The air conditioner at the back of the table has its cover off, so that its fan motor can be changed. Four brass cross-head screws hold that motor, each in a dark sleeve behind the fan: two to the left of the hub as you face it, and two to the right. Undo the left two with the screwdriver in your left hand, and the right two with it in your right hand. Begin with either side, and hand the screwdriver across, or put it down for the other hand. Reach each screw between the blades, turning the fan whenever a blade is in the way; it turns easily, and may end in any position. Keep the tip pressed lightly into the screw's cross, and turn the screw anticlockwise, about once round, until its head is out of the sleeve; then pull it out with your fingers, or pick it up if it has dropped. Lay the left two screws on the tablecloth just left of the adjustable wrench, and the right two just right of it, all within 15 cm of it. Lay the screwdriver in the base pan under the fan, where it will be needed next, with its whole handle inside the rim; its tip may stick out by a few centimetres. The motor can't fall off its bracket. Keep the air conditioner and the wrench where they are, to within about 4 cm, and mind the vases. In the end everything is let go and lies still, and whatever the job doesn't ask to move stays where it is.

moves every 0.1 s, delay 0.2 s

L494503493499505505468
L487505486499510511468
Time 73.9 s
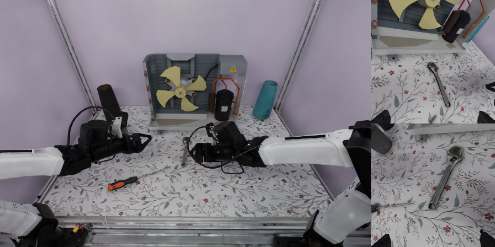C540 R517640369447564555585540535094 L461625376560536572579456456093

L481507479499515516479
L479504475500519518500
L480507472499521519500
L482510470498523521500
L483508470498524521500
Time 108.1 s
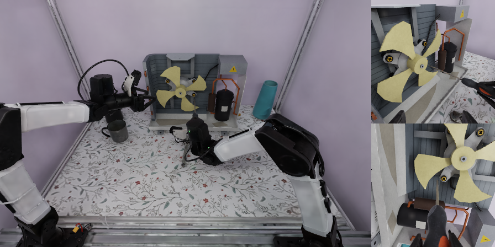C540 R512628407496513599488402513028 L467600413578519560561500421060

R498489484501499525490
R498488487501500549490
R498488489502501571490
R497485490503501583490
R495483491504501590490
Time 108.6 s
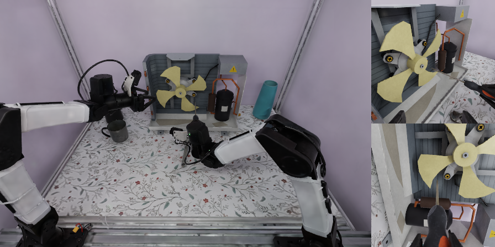C540 R513630404496514599505401514028 L467600413578519560561500421060

R494484491505500593490
R493488492505500594490
R494493492504499594490
R494500492503499593490
R496504492502499592490
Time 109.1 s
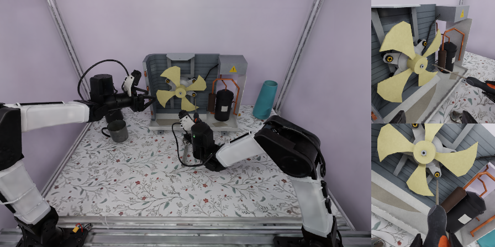C540 R513625404494503600585448506028 L467600413578519560561500421060

R497504492502500592490
R496502492503500592490
R495500492503500592490
R494497494504500592490
R493495494504500592490
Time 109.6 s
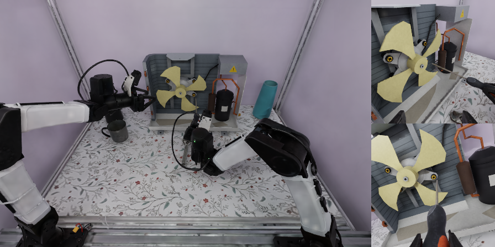C540 R515626404501497600589545501028 L467600413578519560561500421060

R493496495504500592490
R493500495503499568490
R492504495501498545490
R492507495499497524490
R491508495498496511490
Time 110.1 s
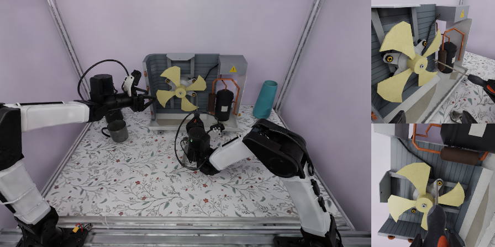C540 R515624403510495599514599504028 L467600413578519560561500421060

R490508495498496505490
R490507495498496502490
R490507495498496500490
R490507496498496499490
R493505497498497499490
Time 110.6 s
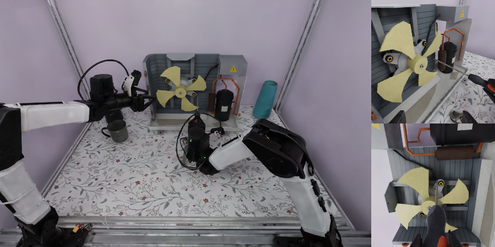C540 R515624403511496599498600504028 L467600413578519560561500421060

R497504499
R499502500
hold
hold
hold
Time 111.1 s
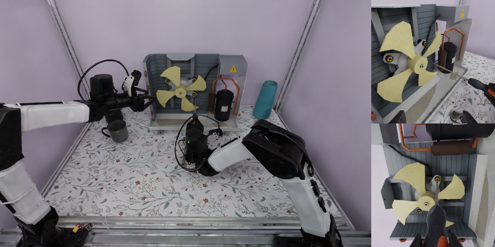C540 R513626402508498600499600502028 L467600413578519560561500421060

hold
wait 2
R502500503
R502500507
R502500510
R501500511
